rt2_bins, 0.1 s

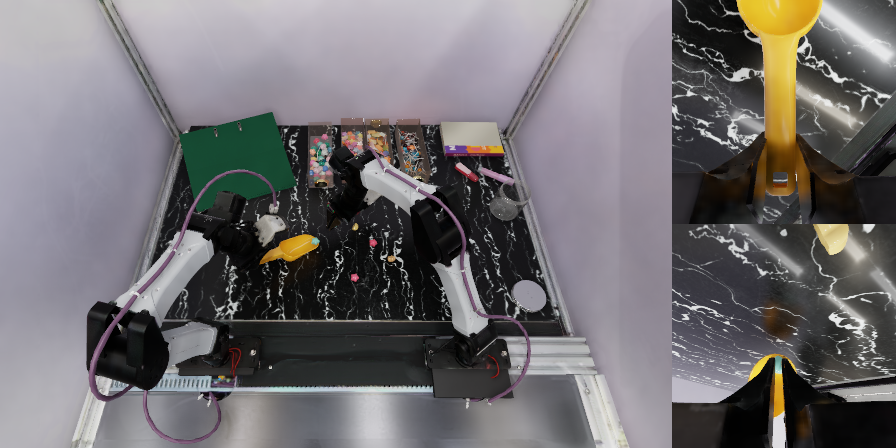R 336 28 67, -4 25 -97, -75 -65 -14, 5. L 209 224 107, 23 -35 -91, -84 -53 0, 22. Camera -178 6 956, 50 1 -86, 1 -100 -1

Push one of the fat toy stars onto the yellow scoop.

0 128 128 128 128 128 128 239 128 128 128 128 128 127 255
